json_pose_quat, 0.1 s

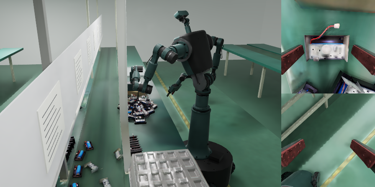R 578 -389 -100, 52 2 -86, -3 -100 -5, 86. L 634 172 37, 16 -20 -97, -78 -63 0, 86. Base. Camera -690 1778 822, 57 -74 -34, -79 -61 0
{"right": {"position": [0.578, -0.389, -0.100], "rotation": [0.018, -0.963, 0.021, -0.267], "gripper": 0.086}, "left": {"position": [0.634, 0.172, 0.037], "rotation": [0.057, 0.896, -0.425, 0.115], "gripper": 0.086}, "base": [0.000, 0.000, 0.000]}

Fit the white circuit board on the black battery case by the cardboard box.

{"left": {"position": [0.634, 0.172, 0.046]}}
